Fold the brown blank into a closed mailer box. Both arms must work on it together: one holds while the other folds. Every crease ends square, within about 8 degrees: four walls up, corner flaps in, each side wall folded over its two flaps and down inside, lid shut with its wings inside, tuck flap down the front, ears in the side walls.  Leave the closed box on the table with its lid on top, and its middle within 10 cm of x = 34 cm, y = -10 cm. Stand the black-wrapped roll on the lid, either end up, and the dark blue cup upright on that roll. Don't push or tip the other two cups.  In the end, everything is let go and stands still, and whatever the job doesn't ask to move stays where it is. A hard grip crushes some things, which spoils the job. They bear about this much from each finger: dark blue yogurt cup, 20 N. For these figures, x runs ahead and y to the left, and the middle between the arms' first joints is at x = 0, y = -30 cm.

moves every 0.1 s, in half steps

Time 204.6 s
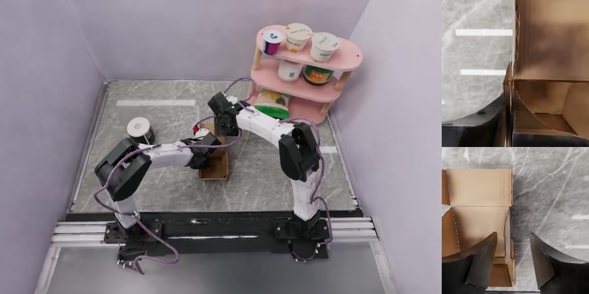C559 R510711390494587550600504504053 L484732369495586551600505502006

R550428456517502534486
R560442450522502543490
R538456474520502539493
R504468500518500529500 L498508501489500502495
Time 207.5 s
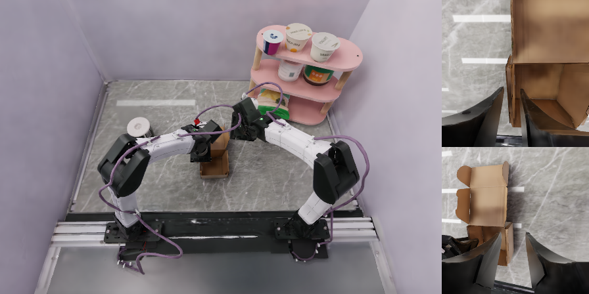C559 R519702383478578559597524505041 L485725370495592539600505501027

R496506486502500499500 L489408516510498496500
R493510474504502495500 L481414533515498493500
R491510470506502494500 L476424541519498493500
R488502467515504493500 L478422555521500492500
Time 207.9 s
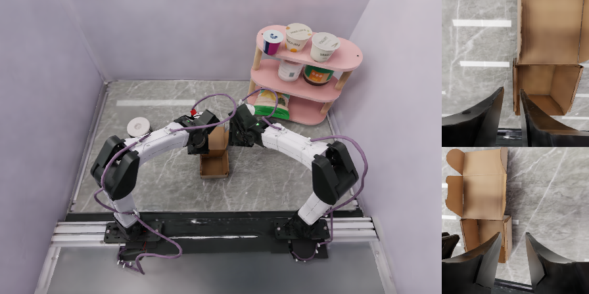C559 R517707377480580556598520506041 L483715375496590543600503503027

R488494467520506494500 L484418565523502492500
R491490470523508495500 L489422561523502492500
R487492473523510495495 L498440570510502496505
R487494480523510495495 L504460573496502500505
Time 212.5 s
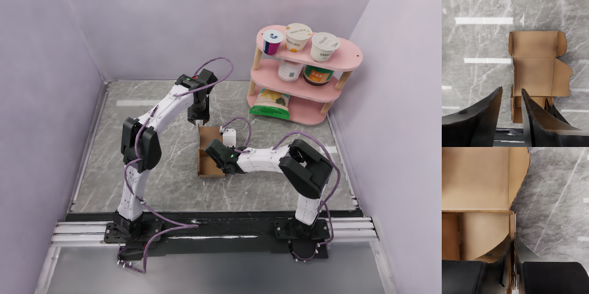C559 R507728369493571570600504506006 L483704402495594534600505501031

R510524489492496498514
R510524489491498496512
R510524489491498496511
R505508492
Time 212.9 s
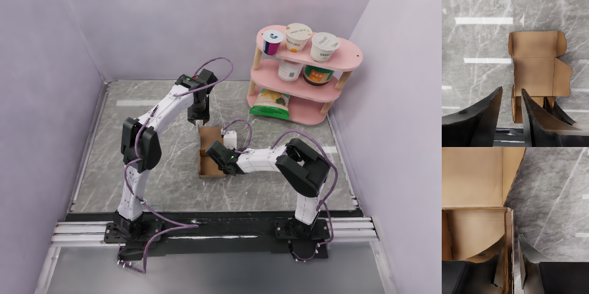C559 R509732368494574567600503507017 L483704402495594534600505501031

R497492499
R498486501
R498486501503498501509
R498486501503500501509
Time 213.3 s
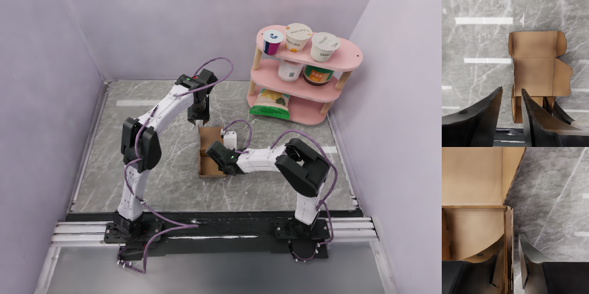C559 R509733368493575566600502507022 L483704402495594534600505501031

R497486502504500502507
R497486502
R498488504
R498492504
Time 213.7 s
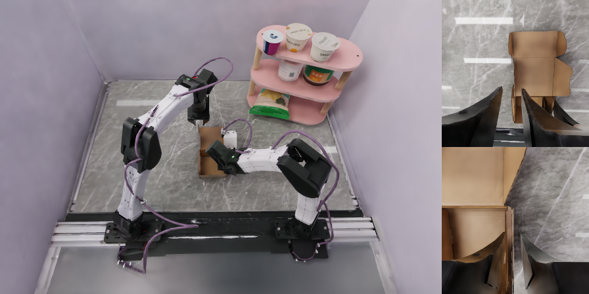C559 R509731368493574567600503507026 L483704402495594534600505501031

R499484503
R501476502
R501448502
R499424503
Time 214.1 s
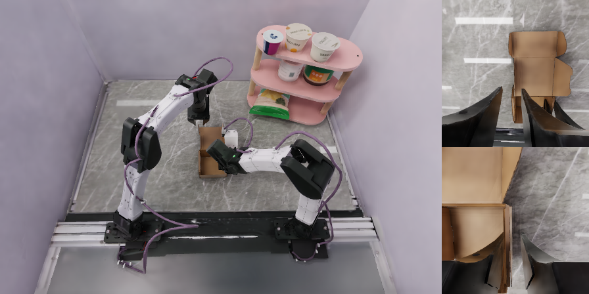C559 R509728367493574566600503507026 L483704402495594534600505501031

R494406506
R493400507
R498434504
R504468500
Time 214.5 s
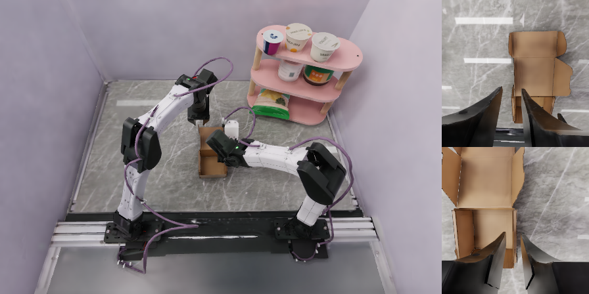C559 R508714368491573568600506508026 L483704402495594534600505501031

R507496496496500493500
R504502500497500495500
R499500503
R496498505
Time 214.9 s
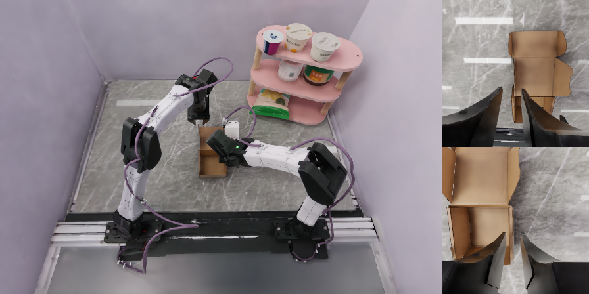C559 R509715367493574567600503507026 L483704402495594534600505501031

R493496504
R493496504
R495500503
R499504503
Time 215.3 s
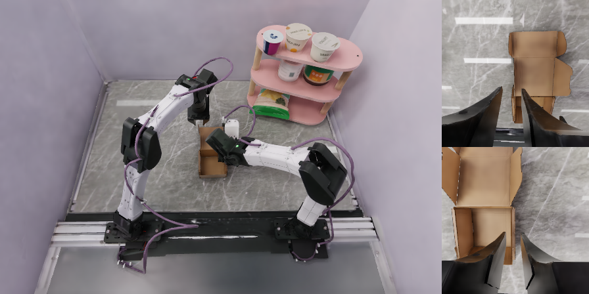C559 R508713368492574567600504508026 L483704402495594534600505501031

R501506502
R500508500
R500506500
R500504500
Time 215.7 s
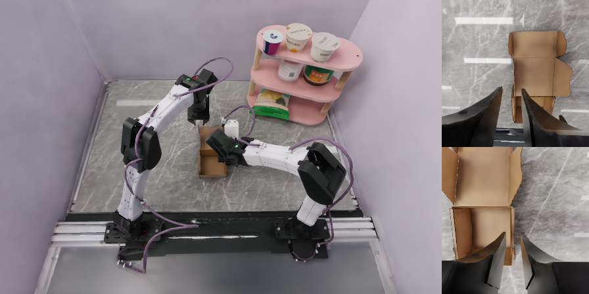C559 R509714368492574567600503508026 L483704402495594534600505501031

hold
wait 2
R505498497506486501500
R510496494510472501500
R515494490514458503500
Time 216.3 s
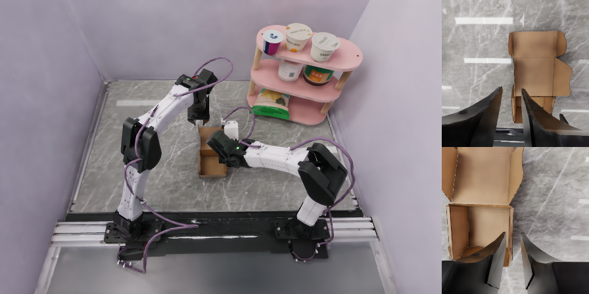C559 R510716367490573567599501514026 L483704402495594534600505501031

R516486488516450506500
R508474495518446513500
R501472497520442513500
R494478494520440516496
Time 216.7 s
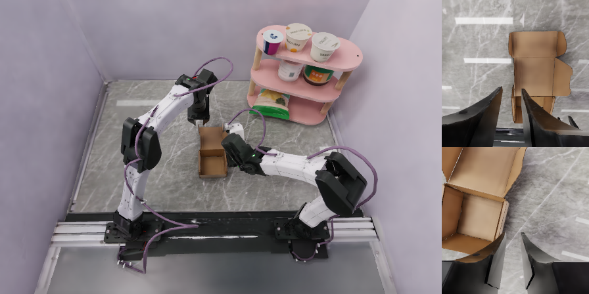C559 R515715366476569568595501532026 L483704402495594534600505501031

R490484492520440516500
R485486488517440520495
R480486487520438523500
R477484486519438526500
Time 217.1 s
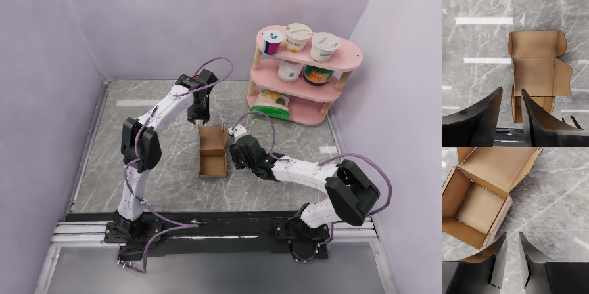C559 R517715364455563563582502557021 L483704402495594534600505501031

R476484485520438528500
R473480484520440528500 L499500469504498500493
R472478482519444526500 L500500441510498501493
R474476481518448524500 L498500418514496500495
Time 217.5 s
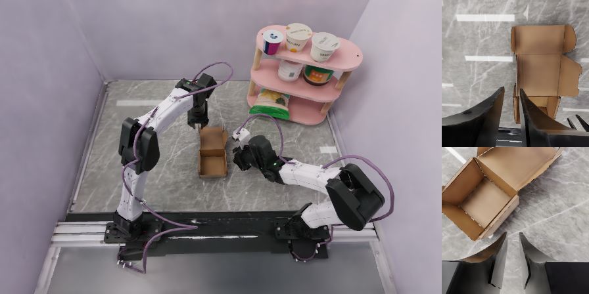C559 R518717364440557555570505571021 L482708400494594533600506501025

R475476480518452524500 L502478411522496498490
R479478478518454524500 L511462421532494494490
R480480477517454523500 L508468424533492493493
R482480479515462519500 L502478447527490494500
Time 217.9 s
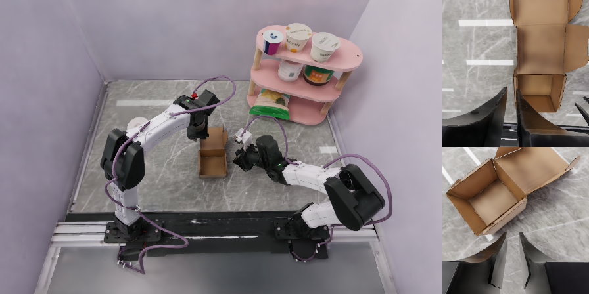C559 R518716363426549546555505583021 L483706382494591540600507500015

R482482479515462519500 L502492444524490497493
R485488476512462519500 L506496442524488497493
R488494474512458519500 L504504424523490499495
R489496476509466513500 L504498440519492497500
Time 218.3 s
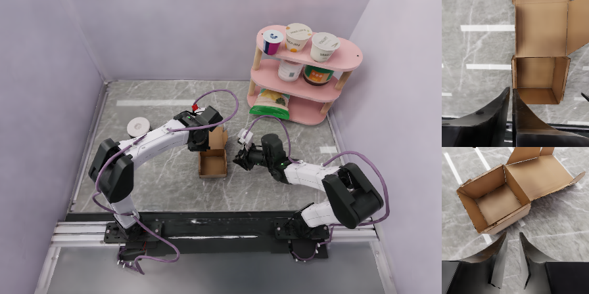C559 R517715363418543538544504590021 L484707371493588546600507501008

R487496473510462515495 L507498444521490496500
R485494469508460516495 L508508445521488496500
R488496470509458518500 L509520428521490499500
R489498471507466515500 L509516440518492498500
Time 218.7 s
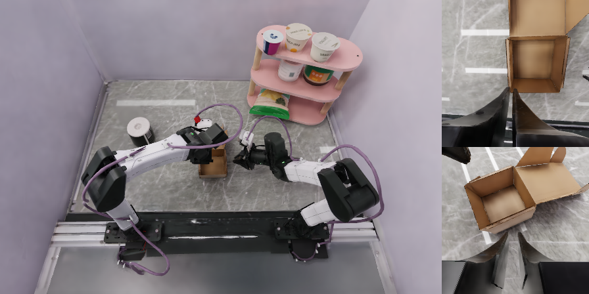C559 R517716363412538529532503595017 L487709361493585552600507501008

R480494468507462519500 L510518446518492495492
R474494467507458522500 L511524450521488496492
R475496468504458521500 L507528448519488497500
R474494471505454523500 L514542455519492497500
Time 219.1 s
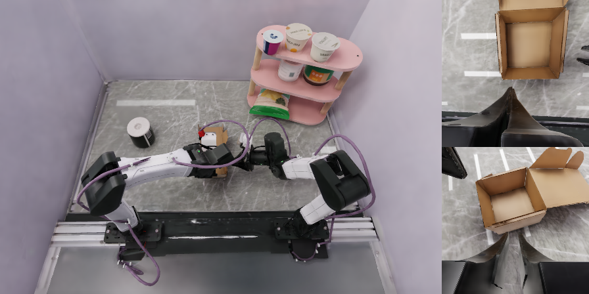C559 R515718360407534516519505598017 L491713351494583556600507501000

R471482473509452525500 L511548476518490495500
R473474480510454527500 L505550492517488496500
R467476478510462522500 L499552503513490499500
R464480478507470519500 L497550507510492501500
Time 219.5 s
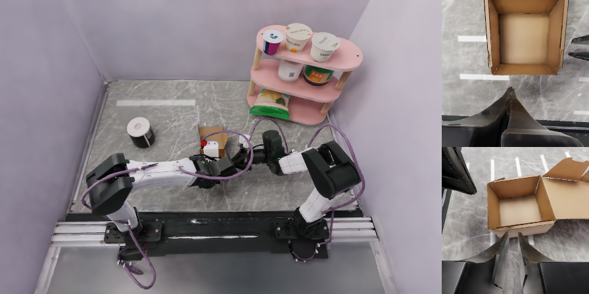C559 R512719360404527503504504600017 L493719349494580559600505504000

R463484479507476515500 L492546510508494502500
R467484481506480513500 L489536509508496502500
R473484480505484511500 L488524508508496502500
R484484482502486511500 L484516505507496503500
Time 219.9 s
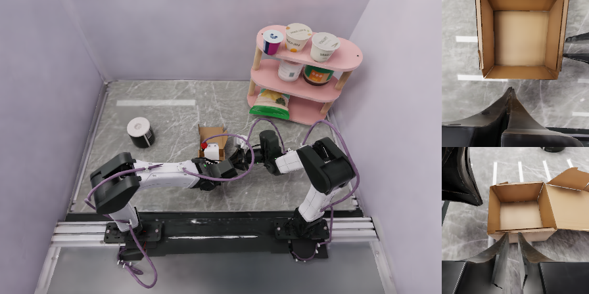C559 R509719360403524500500501600017 L494723350495580560600503504000

R488492481500488507500 L484512505507496503500
R490500480497488507500 L482512505506496506500
R492506479497488507500 L481514503506496506500
R492506479497488507500 L478514502504496507500
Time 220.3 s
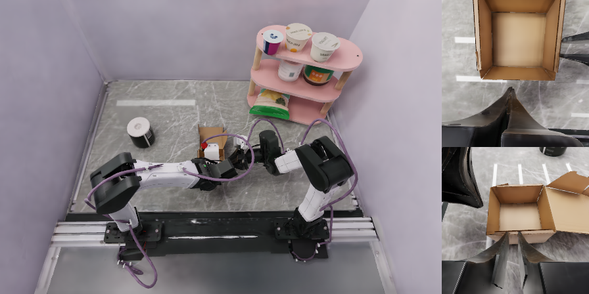C559 R509719360403523499499499600017 L494723350495579561600503505000

R493512478495490503500 L482512502504496507500
R496516479494492502500 L489506502
R498516478491492501500 L495502503
R498516478491494501500
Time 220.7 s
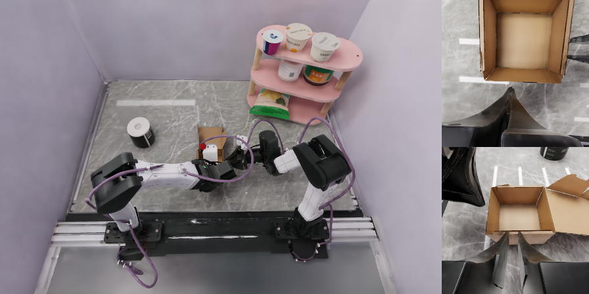C559 R508719361402521498497497600017 L492724350492578562600505506000

R499516477490494499500
R499516477489494498500
R501516476489496498500
R501516476489496498500
R502516477489496498500
R502516477489496498500
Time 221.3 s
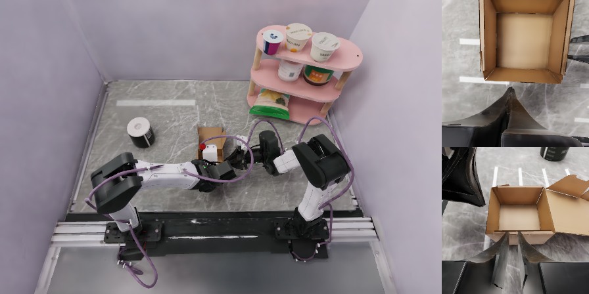C559 R508719361402520497497496600017 L491724351492578563600505507000

R502516477489496498500
R500516478489496498500
R501514480489496498500
R501512483492496498500
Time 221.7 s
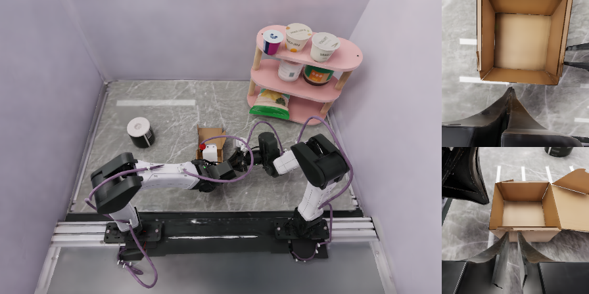C559 R508722357403522495495503600016 L491724351492578563600505507000

R500502493
R498476515510500505500
R495468522514500507500
R495468522514500507500
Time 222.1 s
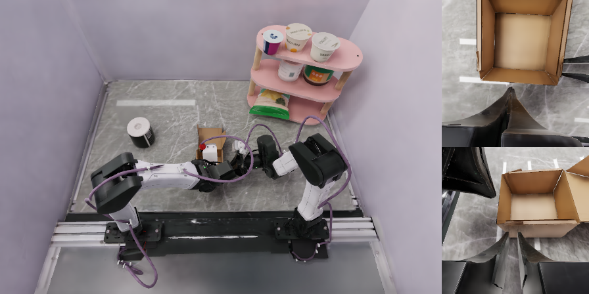C559 R508725355403524493494508600016 L491724351492578563600505507000

R507456529514504507500
R516446532514510507500
R514434534512510504500
R509432530506506501500
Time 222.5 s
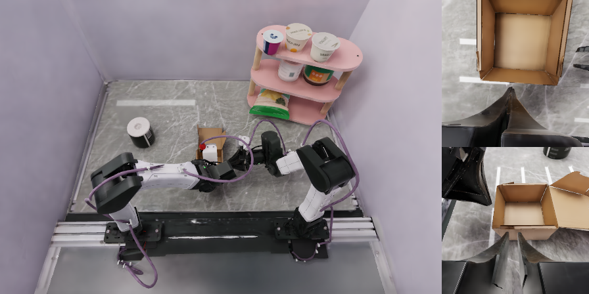C559 R510716359402520497497500600016 L491724351492578563600505507000

R491450520
R479466516
R478494507492502495500
R479508501490504495500
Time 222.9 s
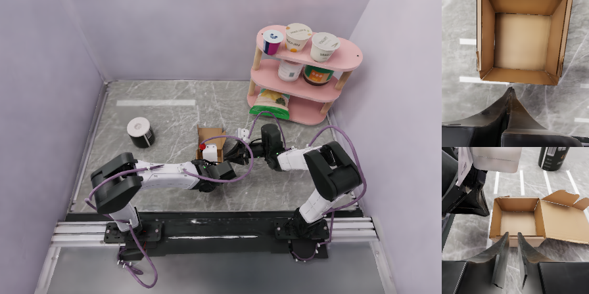C559 R507709361402519496496499600016 L491724351492578563600505507000

R479512504492506495500
R478512510495506496500
R483512514498506497500
R488510515501506497500
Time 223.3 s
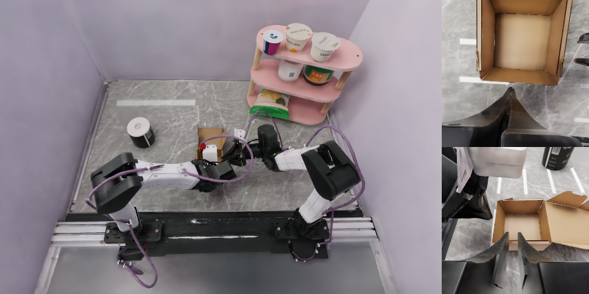C559 R505710360402520495495502600016 L491724351492578563600505507000

R494508516501506497500
R495506515501506497500
R495506515502506499500
R494506513501506497500
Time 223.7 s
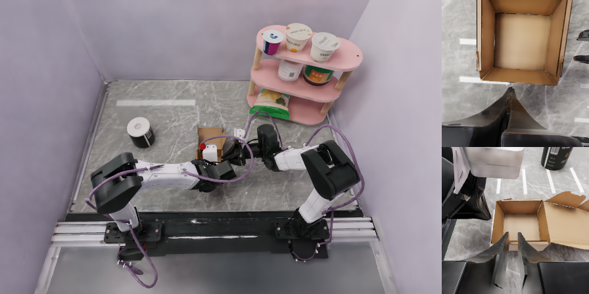C559 R505710360402520496496502600016 L491724351492578563600505507000

R495508510501506497500
R495504508
R498502504
hold
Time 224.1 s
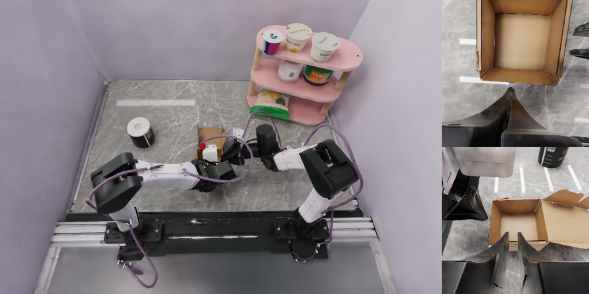C559 R504711361402521498499502600016 L491724351492578563600505507000

hold
hold
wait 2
R499512491
R498524482
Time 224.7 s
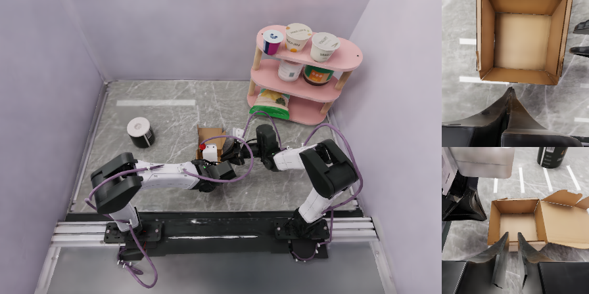C559 R504711362402521499499501600016 L492724350492578562600505506000

R499534477
R503544472
R507542477
R506536487
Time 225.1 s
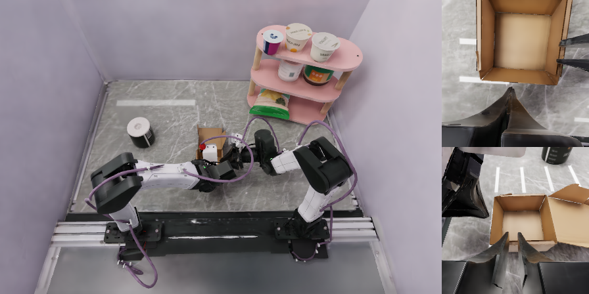C559 R503716359402521498498501600016 L492724350492578562600505506000

R506528491
R506526491
R508520490
R507516488
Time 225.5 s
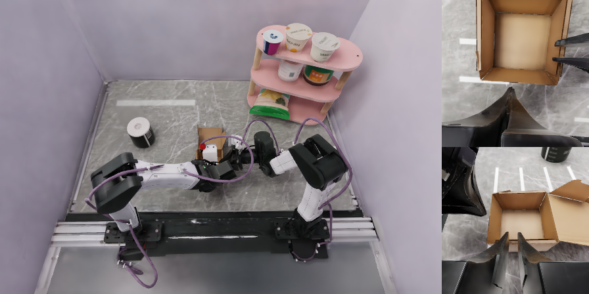C559 R503718360402520498498500600016 L492724350492578562600505506000

R507512488 L497498507500504500500
R509512487 L494498513500508500500
R509514487 L493498519499510498500
R510514486 L495494522501510497500
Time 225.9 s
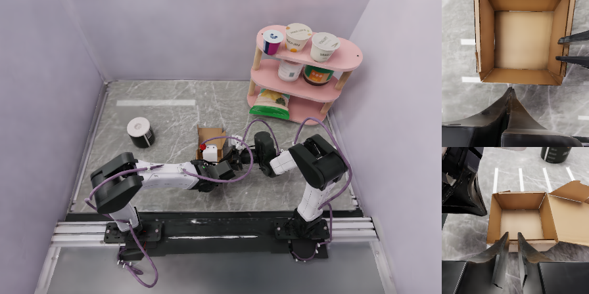C559 R503718359402520498498500600016 L491726351492579561600507503000

R509512487 L500488526502506496500
R506508494 L505484523504506495500
R504506495 L507486522504504495500
R502506496 L506486525503502493500
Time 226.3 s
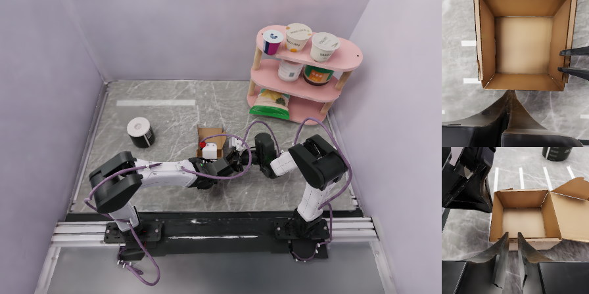C559 R504719359402520498498500600016 L490726353493579562600507501000

R503506498 L506486520503502493500
R503506498 L505486516503502493500
R503506498 L506486510
R503504498 L506488510
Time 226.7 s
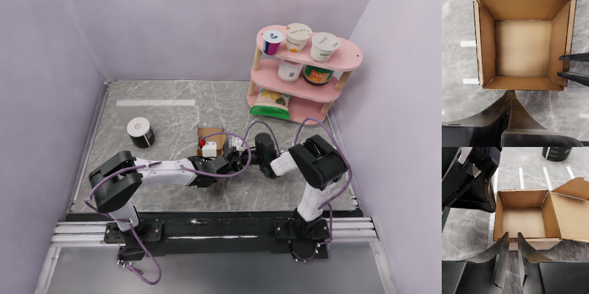C559 R504719359402520498498500600016 L490726354494579561600507500000

R502504496 L505488508
R502504496 L505488508
R503504498 L503488508
R503504498 L502490506
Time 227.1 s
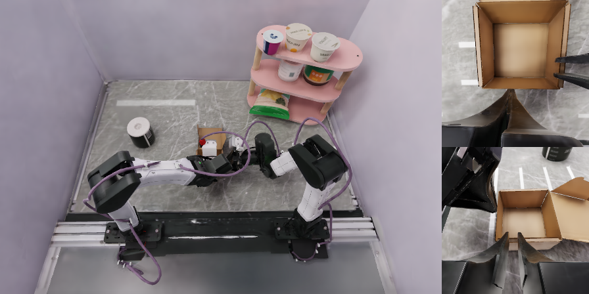C559 R504719359402520498498500600016 L491725355496578562600505500000

R502504496 L500494504
R502504496 L500500500
R501504497
R502504499 L499504498
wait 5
R501504497 L499478491
R501506497 L499454484499498503500
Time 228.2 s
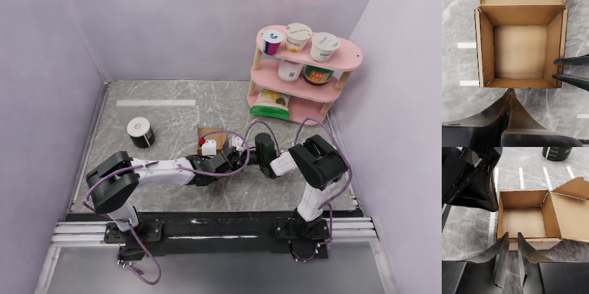C559 R504719359402520498498500600016 L490724355496578562600505500000

R501506497 L497428499497498502514
R502506499 L500404519496498500507
R502506499 L503412527496498498506
R502506499 L492428543491498501508
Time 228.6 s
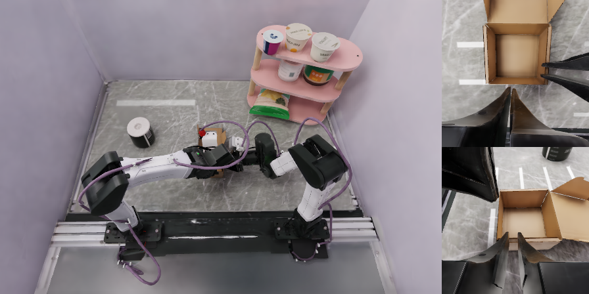C559 R504719359402520498498500600016 L492713358497579562600503501006

R501506497 L481448555486500504512
R501506497 L482450568482502505509
R502506499 L491464556484504505500
R502506499 L506480553483508504515
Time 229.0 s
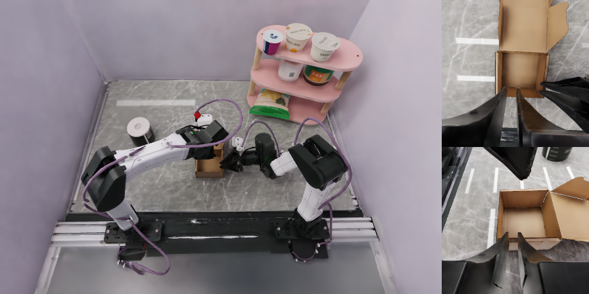C559 R504719358402520499498500600016 L489705369496581558600502505018

R502506499 L516492554481510500515
R501506497 L525490569480508494511
R501506497 L521490558486506493500
R501506497 L523490559485506491516
